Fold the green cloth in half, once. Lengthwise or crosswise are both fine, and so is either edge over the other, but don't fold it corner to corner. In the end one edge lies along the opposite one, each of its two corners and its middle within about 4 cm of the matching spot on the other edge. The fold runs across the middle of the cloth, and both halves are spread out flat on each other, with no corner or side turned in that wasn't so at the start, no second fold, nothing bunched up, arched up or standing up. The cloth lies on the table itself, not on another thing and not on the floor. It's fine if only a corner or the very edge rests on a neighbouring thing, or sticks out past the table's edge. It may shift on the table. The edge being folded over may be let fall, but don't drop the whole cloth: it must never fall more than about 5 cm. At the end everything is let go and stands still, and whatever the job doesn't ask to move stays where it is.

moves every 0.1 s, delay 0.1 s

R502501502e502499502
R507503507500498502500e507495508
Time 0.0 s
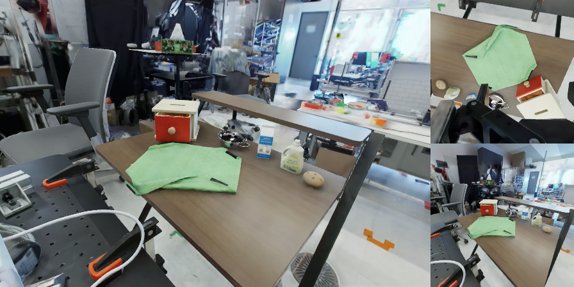C525 R435472364524597502419519555089e368405253

R515507516500496503500e515490518
R526512526500493505500e525485530
R538518535500491507500e536481544
R551526543499490509500e548479557
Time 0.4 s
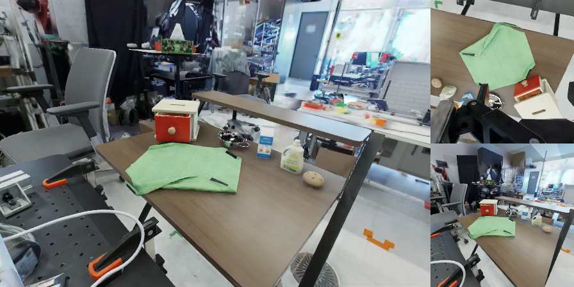C525 R438475367522598503416517552089e371403257

R563535548499489511500e559481568
R573546551500489511500e569485576
R581558550500488511500e578493580
R587570546500489511500e584503581
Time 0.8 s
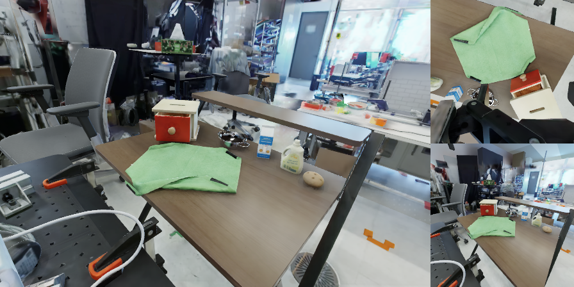C525 R454485377514599504410511543089e385399272

R592582539500489510500e588515581
R594591531500490509500e588526578
R593600523500490507500e587537574
R589605513499490506500e584546566
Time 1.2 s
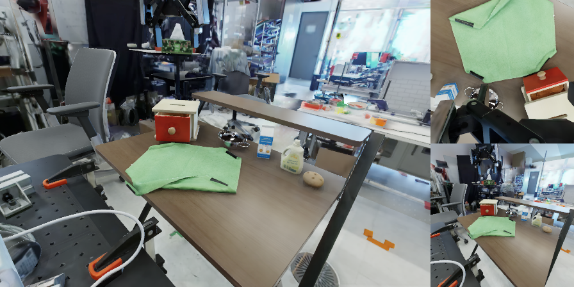C525 R480510384505600504406503534089e408402293

R584607503499490504500e580553557
R577604494499491503500e572557548
R568598488499492502500e563558539
R558588485499492501500e553556531
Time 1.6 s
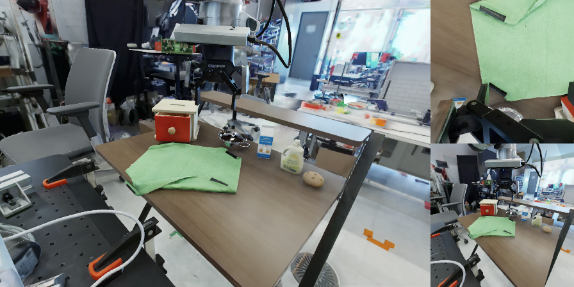C525 R503542381501600501403500526089e430415309

R548574485499493500500e543550524
R537557489500494500500e532541517
R526537495501496500500e521529512
R517517501e511517507
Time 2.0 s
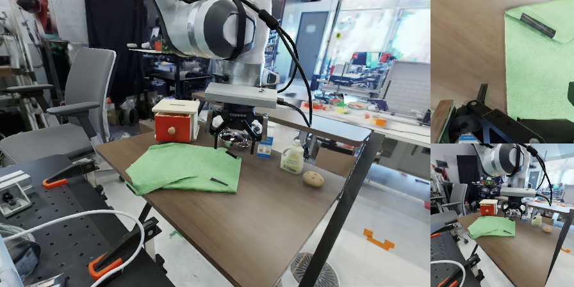C525 R515566374500600498402500520089e442428315

R511504505
R508497506
R506495505
R505496504
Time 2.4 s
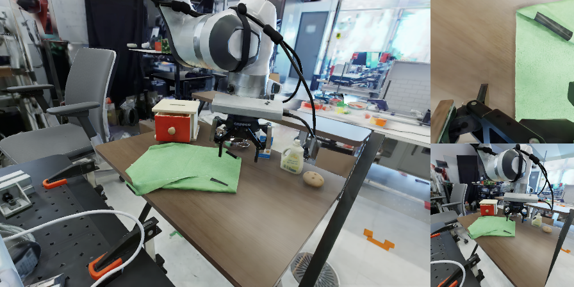C525 R518569374500600499402500519089e445431317

R504497503
R503498502
R502499501
hold
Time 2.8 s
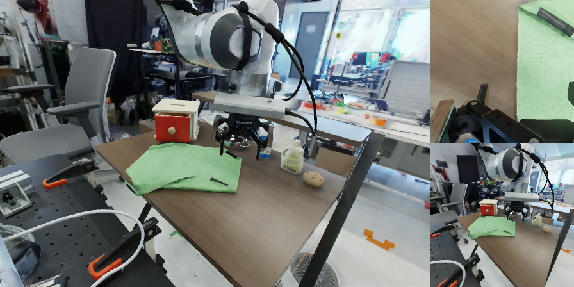C525 R519568375500600500402500518089e445431317

hold
hold
hold
R501509500499500500460
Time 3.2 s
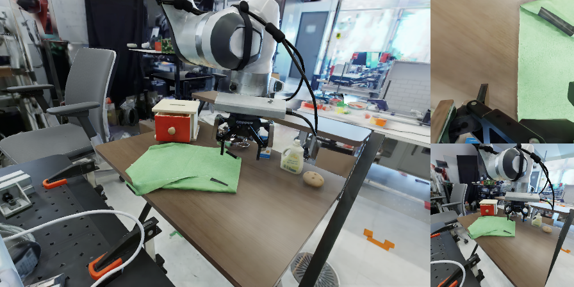C525 R519568375500600500402500518089e445432317

R502518499499500500460
R502525499499500500460
R503530499500500500462
R503528501500500499471
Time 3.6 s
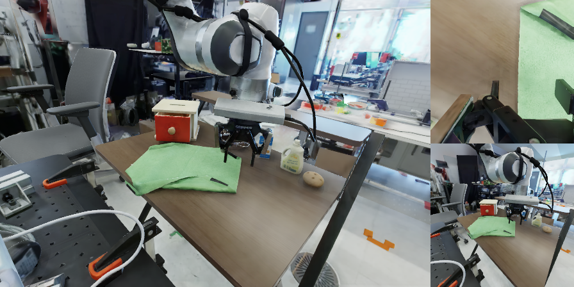C525 R519572374499600499402499518061e446434318

R504524502501500499481
R504517502501500499491
R504511502
R503508502501500499463
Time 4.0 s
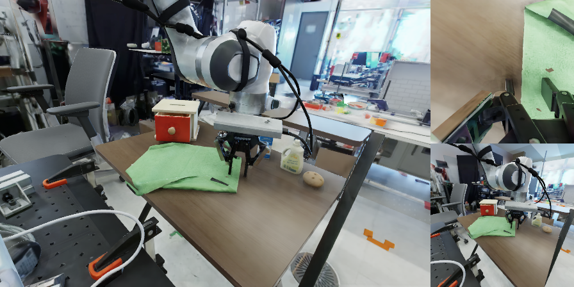C525 R519578374499600499402499518037e448438319

R502508501501500499463
R501508501500500499466
R500509499500500500476
R498510499500500500485
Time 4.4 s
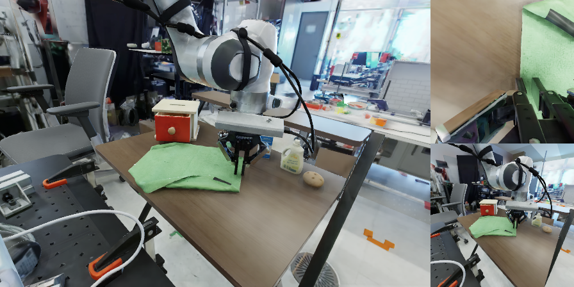C525 R520578375500600500402500518012e448438319

R497509500500500500492
R497509500500500500492
R497509500500500500492
R497509500
R497509500
R497509500
R497509500
R499492498504499497492
R500475497507499495492
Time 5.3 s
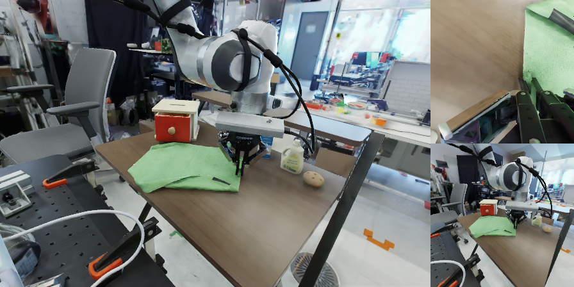C525 R520578375500600500402500518009e448437319

R500455492511496492492
R498436485514492490492
R494442484511493493492
R489456484507496496492
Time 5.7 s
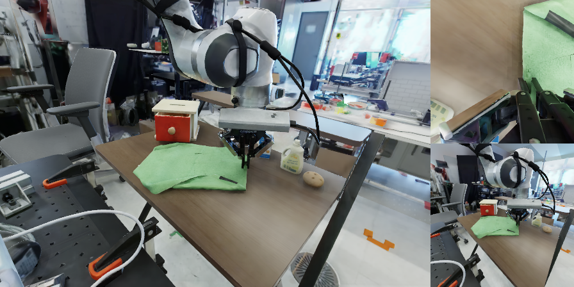C525 R524571375509599510401508514009e447433316

R486473489503498499492
R485485495
R487491498
R490492498
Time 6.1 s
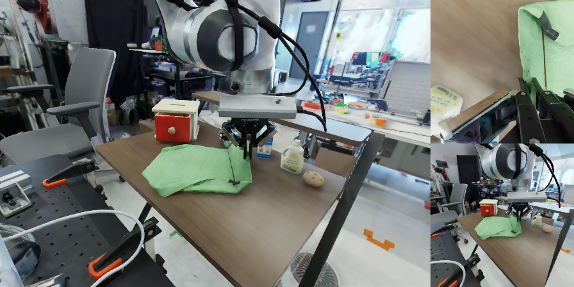C525 R523564372511599513401509512009e444426311

R493491497
R496491497
R499493498
R500497499
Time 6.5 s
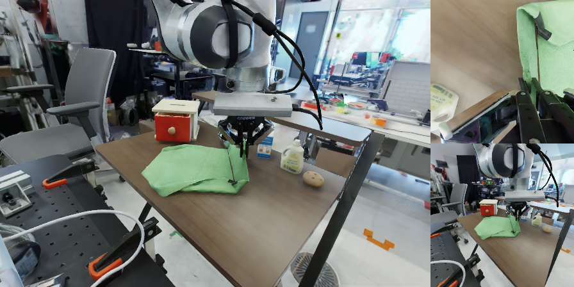C525 R521562372511598514401509512009e443425309

hold
R500503501
R500503501
R501502501
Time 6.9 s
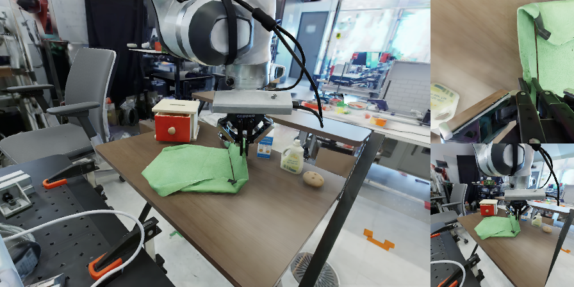C525 R521561371511598514401509512009e443424309

R502502501
R502502501
R502502501
R502502501
R502502501
R502502501
R502502501
R502502501
R502501501
R502501501
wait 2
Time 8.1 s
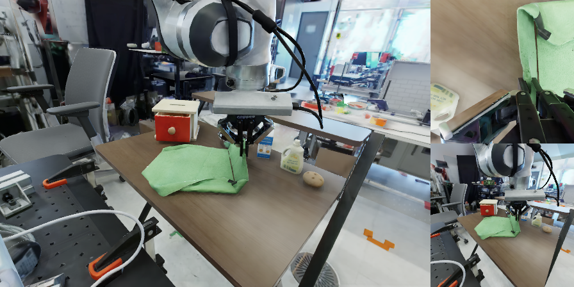C525 R521562372511598514401509512009e443424309

R496486497501498497492
R491471494502496495492
R474458493503494493492
R455449491503492491492
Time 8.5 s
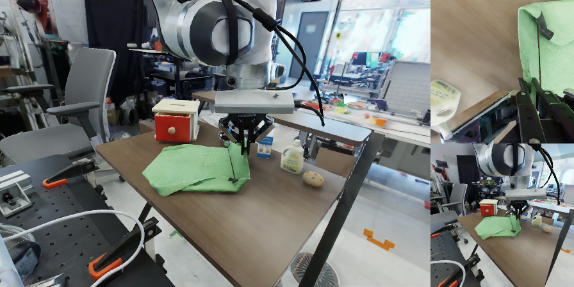C525 R522560372512598515401511510009e441423308

R442453490502492492492
R436460489501493494492
R437469488500494495492
R439477487499495495492
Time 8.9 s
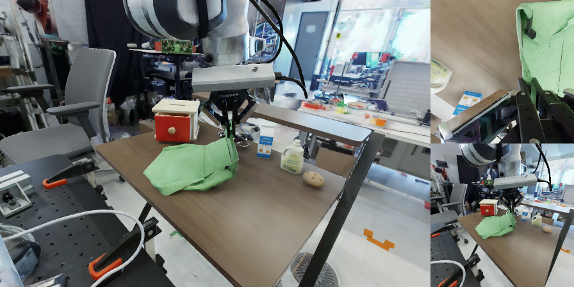C525 R510549373516597519401516503009e432414304

R440482487499495496492
R442485488499496497492
R443490489499497497492
R444494490499497497492
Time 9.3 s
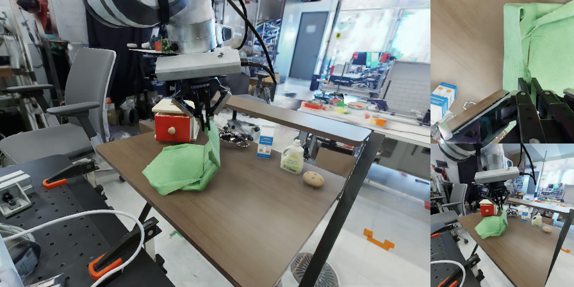C525 R495546372517597519402518497009e423408301

R445497491499497497492
R446504490499497497492
R449510490499497497492
R452513491499498497492
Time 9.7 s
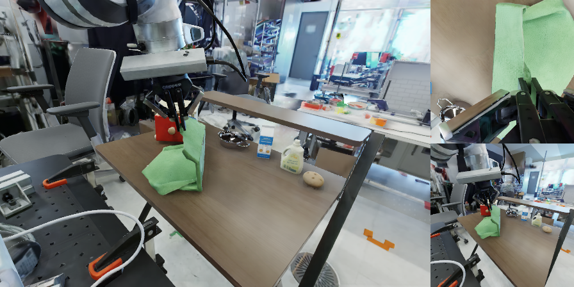C525 R480548372517597517402519491009e417405300

R456520492498498498492
R459525494498498498492
R463530496498498498492
R469538497497498499492
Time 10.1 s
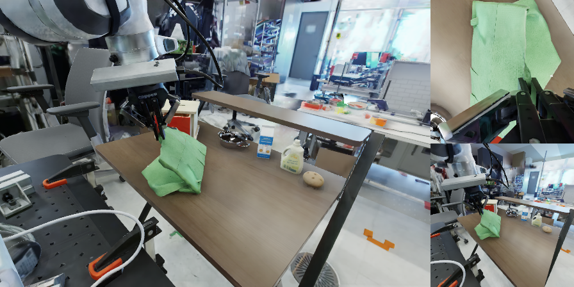C525 R468554370518597514403520487009e415406302

R475544498495497499492
R480546500494497499492
R488544502493498499492
R494542504494499498492
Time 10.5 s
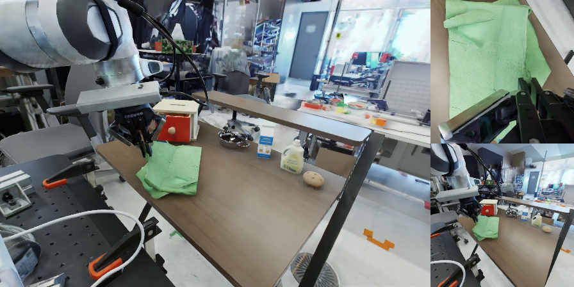C525 R461566368518598508404519482009e416410312

R499529505496499498524
R501517504499500498524
R501507504501500499522
R500501502502501499512
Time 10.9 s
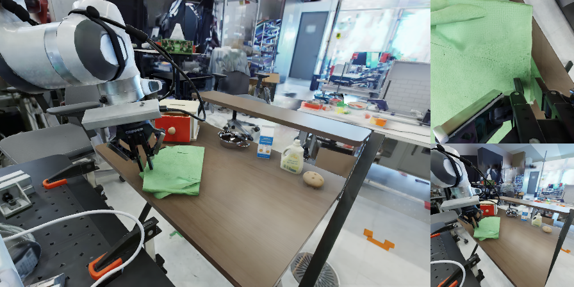C525 R460575369519598502404519480024e416416321

R498498502
R497498501
R496498500
R496499499
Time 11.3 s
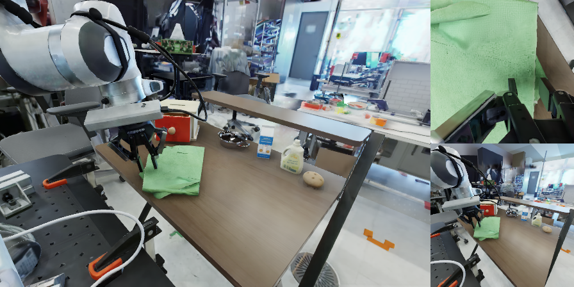C525 R461575369520598503404520480032e416416322

R496500498
R497500498
R498500498
hold
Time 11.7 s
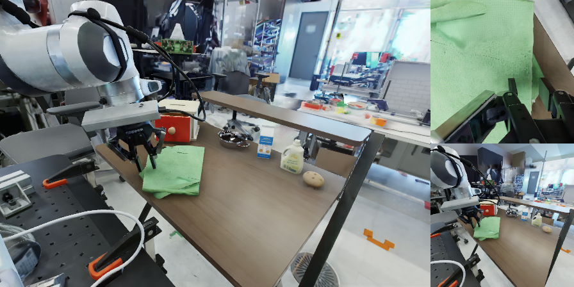C525 R460575369520598504404520481032e416416322

R497480499499500501500
R494461499499499502500
R491437498498499506500
R490419495497499510500
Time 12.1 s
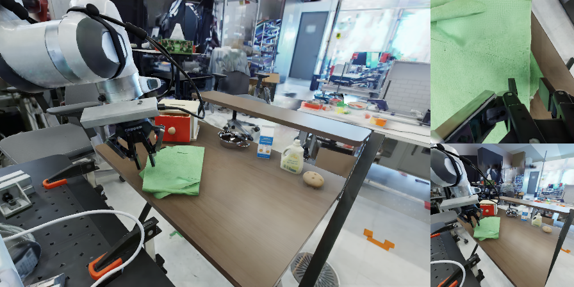C525 R459572370519598504404519481032e415414318

R493407492497499515500
R494427489498498512500
R492429489498497514500
R490455491498497511500
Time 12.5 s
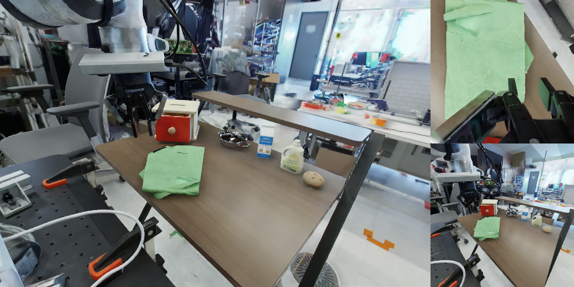C525 R459550370509600501402509483032e410404301

R490473494498497508500
R493487498499497505500
R493495500499497504500
R494497500499498504500
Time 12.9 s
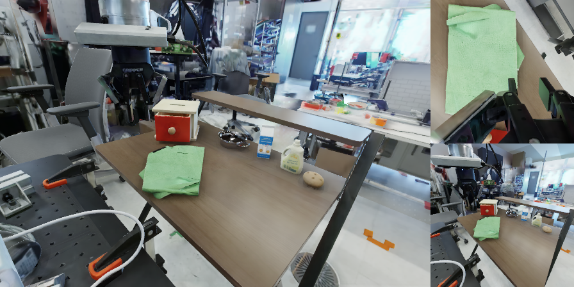C525 R458542368504600500402504482032e406401293

R495497500500498504500
R498497501500498503500
R500496502
R500497501
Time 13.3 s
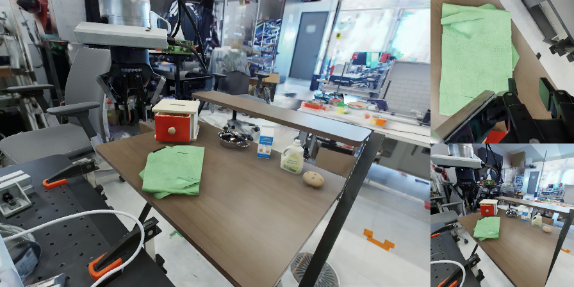C525 R456542368501600500402500480032e406401294

R500498501
hold
hold
hold
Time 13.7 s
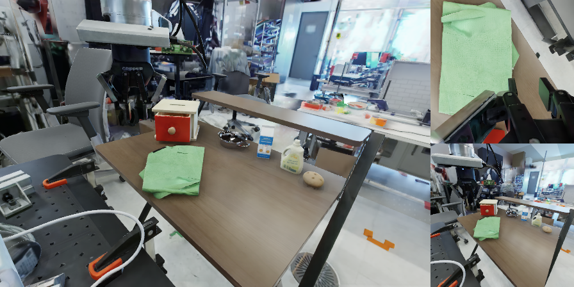C525 R457541369500600500402500480032e406401293

hold
hold
hold
hold
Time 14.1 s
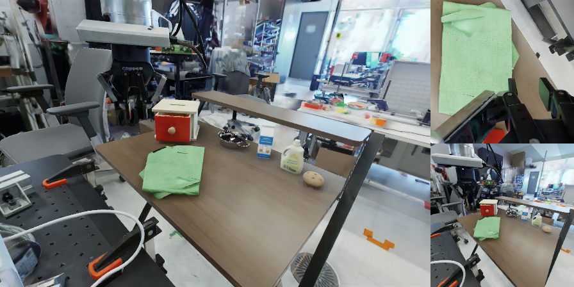C525 R457541369500600500402500480032e406401293

hold
hold
hold
hold
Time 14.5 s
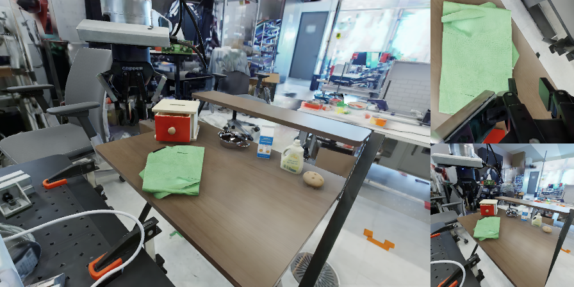C525 R457541369500600500402500480032e406401293

hold
hold
hold
hold
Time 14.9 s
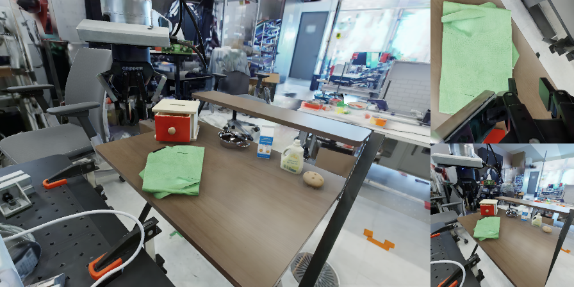C525 R457541369500600500402500480032e406401293

done
